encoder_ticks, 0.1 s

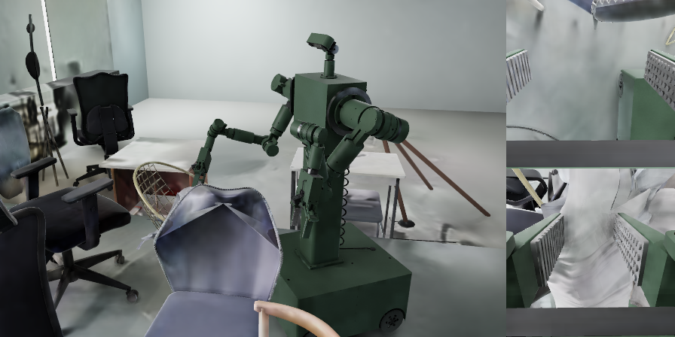R joints 115 -81 93 82 55 -78 -151, 514 -315 639, 45 70 -56, -27 -49 -83, 40. L joints -111 -115 96 -139 45 145 27, 321 432 738, 19 1 -98, 0 -100 -1, 85. Camera 941 1677 1475, -32 -88 -34, -94 34 0
3358,1121,3104,2981,2671,1164,328,40,784,739,3145,465,2555,3696,2359,85

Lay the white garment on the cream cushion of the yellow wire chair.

3352,1140,3081,2976,2692,1187,330,0,784,739,3145,465,2555,3696,2359,85
